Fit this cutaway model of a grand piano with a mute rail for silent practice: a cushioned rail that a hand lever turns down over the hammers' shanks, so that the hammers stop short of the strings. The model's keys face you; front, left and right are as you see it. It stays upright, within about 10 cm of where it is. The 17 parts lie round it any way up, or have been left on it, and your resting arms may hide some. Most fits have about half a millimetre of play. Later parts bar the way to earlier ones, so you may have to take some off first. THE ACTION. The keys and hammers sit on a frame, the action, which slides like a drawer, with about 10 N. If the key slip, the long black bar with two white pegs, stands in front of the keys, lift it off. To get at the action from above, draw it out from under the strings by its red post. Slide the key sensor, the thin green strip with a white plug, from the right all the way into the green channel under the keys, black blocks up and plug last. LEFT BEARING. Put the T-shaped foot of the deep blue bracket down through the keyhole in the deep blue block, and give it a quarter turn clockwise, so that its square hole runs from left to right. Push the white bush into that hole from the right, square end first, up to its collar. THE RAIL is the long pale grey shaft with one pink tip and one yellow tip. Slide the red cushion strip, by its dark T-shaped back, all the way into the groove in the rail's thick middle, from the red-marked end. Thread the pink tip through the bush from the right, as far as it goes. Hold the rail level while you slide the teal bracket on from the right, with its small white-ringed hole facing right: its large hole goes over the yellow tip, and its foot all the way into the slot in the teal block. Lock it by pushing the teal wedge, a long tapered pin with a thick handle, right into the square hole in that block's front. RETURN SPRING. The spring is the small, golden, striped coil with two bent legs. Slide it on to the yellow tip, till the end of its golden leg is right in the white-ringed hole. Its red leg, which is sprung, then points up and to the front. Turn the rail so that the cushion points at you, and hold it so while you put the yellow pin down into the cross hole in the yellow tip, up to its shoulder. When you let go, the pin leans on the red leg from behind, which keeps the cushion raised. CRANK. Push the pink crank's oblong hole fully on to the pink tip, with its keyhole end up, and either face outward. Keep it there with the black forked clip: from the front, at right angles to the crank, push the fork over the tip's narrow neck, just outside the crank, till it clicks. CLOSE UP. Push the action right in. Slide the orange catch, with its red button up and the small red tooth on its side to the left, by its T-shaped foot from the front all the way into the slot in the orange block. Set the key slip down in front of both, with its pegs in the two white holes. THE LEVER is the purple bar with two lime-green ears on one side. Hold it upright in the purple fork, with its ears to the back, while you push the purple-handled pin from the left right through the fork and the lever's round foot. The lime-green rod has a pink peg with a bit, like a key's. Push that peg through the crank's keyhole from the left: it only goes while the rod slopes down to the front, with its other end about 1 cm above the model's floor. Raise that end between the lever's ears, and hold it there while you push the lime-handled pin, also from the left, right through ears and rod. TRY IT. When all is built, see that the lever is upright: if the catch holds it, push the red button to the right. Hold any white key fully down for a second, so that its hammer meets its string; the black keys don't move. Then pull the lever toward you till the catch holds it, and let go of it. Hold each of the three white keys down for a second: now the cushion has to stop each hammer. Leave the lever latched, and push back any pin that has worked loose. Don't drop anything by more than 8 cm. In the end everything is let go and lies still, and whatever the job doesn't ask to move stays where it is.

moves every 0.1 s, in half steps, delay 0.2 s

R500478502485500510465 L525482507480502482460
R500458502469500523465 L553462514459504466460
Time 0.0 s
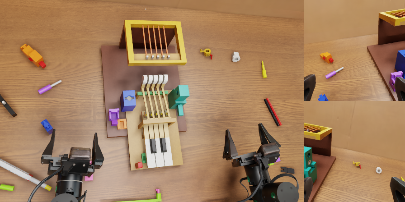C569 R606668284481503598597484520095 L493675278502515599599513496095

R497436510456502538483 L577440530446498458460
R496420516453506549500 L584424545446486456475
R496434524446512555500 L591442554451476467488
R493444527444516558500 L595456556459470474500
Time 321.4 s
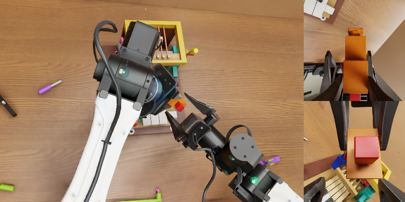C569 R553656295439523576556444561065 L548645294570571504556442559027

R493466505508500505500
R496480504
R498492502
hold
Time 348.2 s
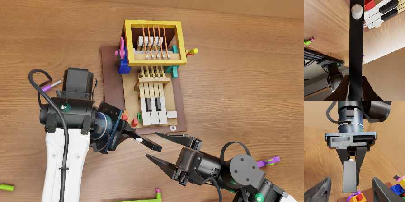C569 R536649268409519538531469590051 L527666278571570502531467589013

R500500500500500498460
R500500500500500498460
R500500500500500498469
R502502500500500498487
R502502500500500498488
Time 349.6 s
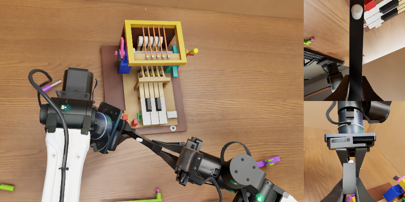C569 R536649268409519538531469590012 L527666278571571502531467589018

hold
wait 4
L477478508
L454456515
L429448505523506514500
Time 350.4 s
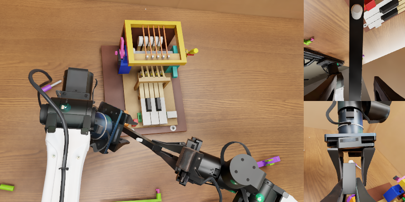C569 R536649268409519538531469590012 L526666276571571499531470590044

L417458485543516529500
L420494459552526546500
L427520450555530556500
L449550452552536558500
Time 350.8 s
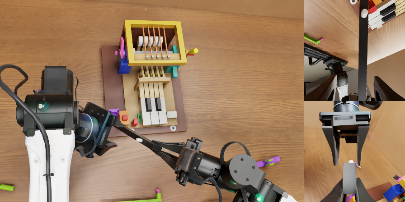C569 R536649268409519538531469590012 L516658273564577506537462584044

L464566464551538556500
R503478528475512505490 L495570475552544546500
R506456555450522513490 L520570482550548537500
R510426579431534523490 L542568482550552525500
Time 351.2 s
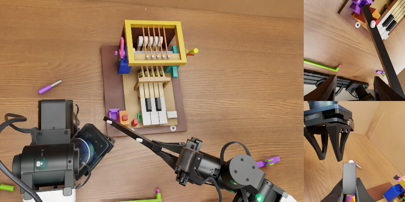C569 R536650268410521538532472591012 L512665267546586524563450559044

R511402586426538533490 L552566481548552517500
R518404582422540538490 L561564476549552511500
R522412577419542540490 L563562472550552507500
R527416571419542542490 L562560466548550505500
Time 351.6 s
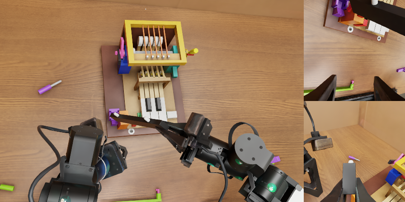C569 R540641281417529548552507585012 L522675265549579537580442518044

R531416570423544544490 L558556464544546503500
R535418566425546546490 L533540477528530505500
R540420562425548548490 L507528489511512507500
R545436555425548546490 L496514502505502507500
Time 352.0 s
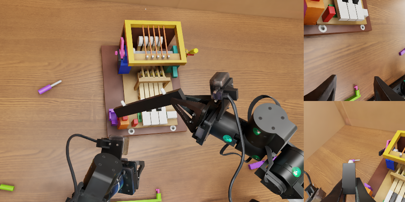C569 R545632292424536554565543563012 L532681260560567542578440483044

R547450549427548547490 L496508504504500504500
R550490539423548540490 L495508506
R549524531420546536490 L496508504
R548562519419544528490 L496508504
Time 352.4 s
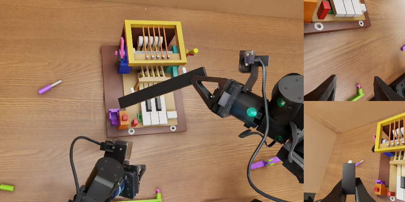C569 R555625300432545559566573521012 L533683259561567542579442479044

R547582509417542524490 L498506504
R547596493418538520490 L498504502
R546606483420538518490
R544616466418536516490
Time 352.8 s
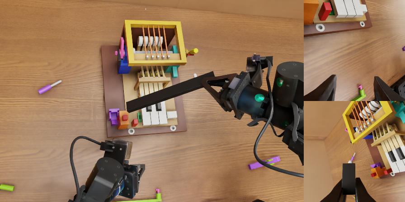C569 R565637302442563551557577470012 L533683259560567543579443478044

R543628452414534513490
R540624442414536515490
R535618435414538515490
R528612428414540517490
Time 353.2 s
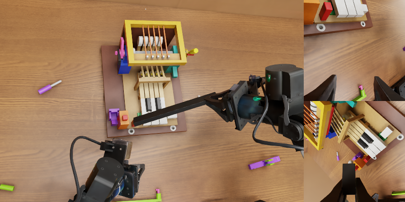C569 R575656296447579531543557430012 L533683259560568543579443479044

R520610426414540519490
R501616434421536526490
R484620442430532531490
R462618464452522535490
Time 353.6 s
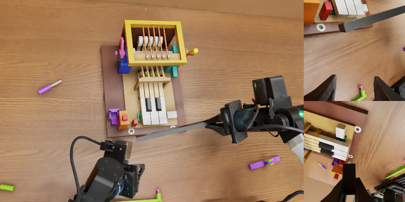C569 R581679284446584504521518404012 L533683259560568543579443479044

R448610478468514537490
R453574503477508530490
R466544517478504522490
R473518525484500514490
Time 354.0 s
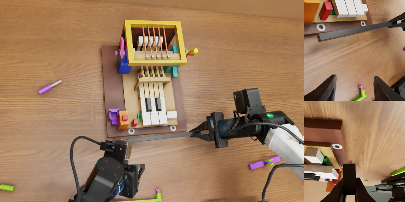C569 R577699283434575498509505401012 L533683259560568543579443479044

R478502534493500511490
R483490532499500510490
R486488521499500508490
R489490513497500508490
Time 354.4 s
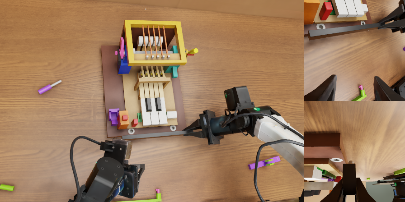C569 R575703286432573494509500400012 L533683259560568543579443479044

R489492511497500508490
R489492511497500508490
R489492511497500506490
R491492507
R494494503
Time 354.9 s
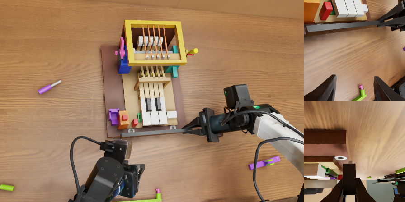C569 R574702287431572494509500400012 L533683259560568543579443479044

R496498502
hold
hold
hold
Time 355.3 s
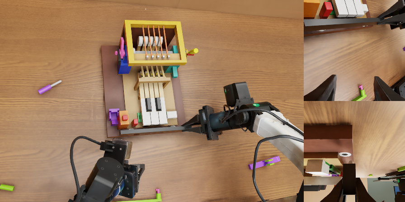C569 R573701288429571494508500400012 L533683259560568543579443479044

hold
R498504502
R497508508
R497508508
R497508508
R497508512
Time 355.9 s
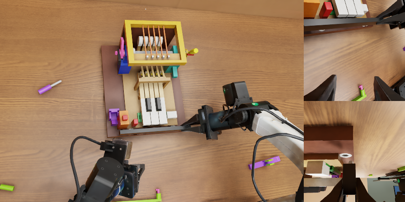C569 R573702288430571493509499400012 L533683259560568543579443479044

R497508512500498500490
R497506508
hold
hold
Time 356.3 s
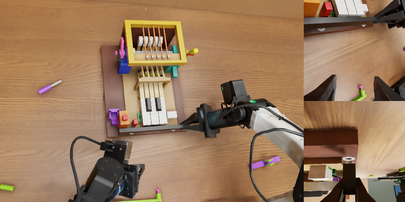C569 R573704290430571492509498400012 L533683259560568543579443479044

hold
R502502502
R504504504504500500490
R504510504
R504514502
R504518496
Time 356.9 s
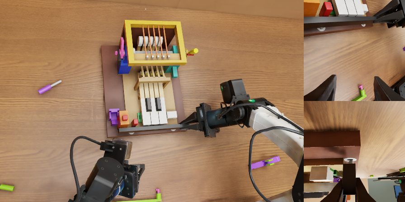C569 R572704290430571493509498400012 L533683259560568543579443479044

R505522494
R507524495
R507530495
R509530493
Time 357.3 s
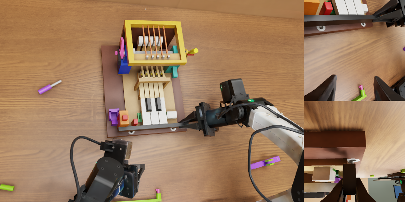C569 R572704291429570493509500400012 L533684259560568543579443479044

R509528493
R511528493499502494490
R511528493499500494490
R511528493499502494490
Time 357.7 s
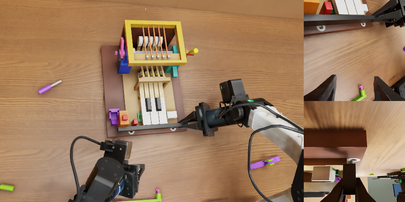C569 R572704291428569493509500400012 L533684259560568543579443479044

R511528493499502494490
R511528493499502494490
R511528493499502492490
R511528493499502492490
R513528493497502492490
R511528493497502492490
R511528493499502492490
R513528493499502492490
R511522493499502492490
R511516493499502492490
R511510495499502492490
R511504495499502492490
R511504495499502492490
R510504499501502492490
R510504499501502492490
R510504499501502492490
R510504499501502492490
R510504499501502492490
R510504499501502492490
R508504499501500494490
R508502499
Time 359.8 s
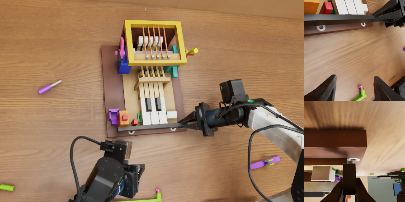C569 R571704291427568493509500400012 L533684259560568543579443479044

R506502501
R506504501
R504504500
R504504500
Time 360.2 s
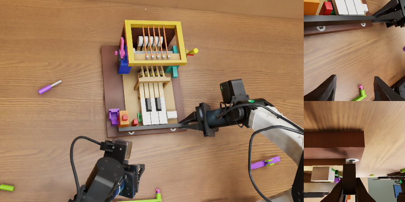C569 R572704291428570493509500400012 L533684259560568543579443479044

R504504500
R504502500
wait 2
R502502498
R504500496
R506500497500502496490
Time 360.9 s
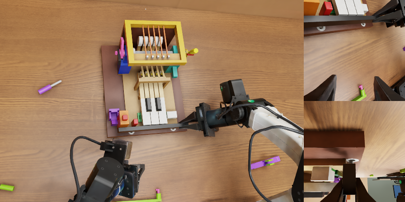C569 R572704291429570493510500400012 L533684259560568543579443479044

R507498495
R500498496
R500502496
R500502496
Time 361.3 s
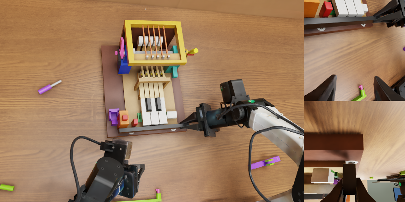C569 R573704291430571493510500400012 L533684259560568543579443479044

R501502494
R501502494
R501502494
R501502494
R501502494
R501502494
R501502494
R500502496
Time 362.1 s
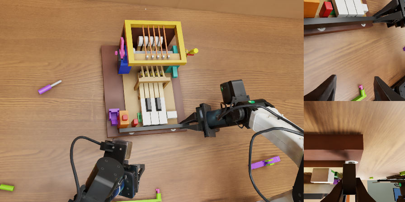C569 R573705290430571494509501400012 L533684259560568543579443479044

hold
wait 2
R500504498
R500510500
R500512500
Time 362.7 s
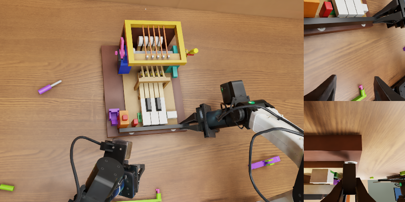C569 R573705290430571494509501400012 L533684259560568543579443479045

R500516498
R500520496
R500522496
R500520496
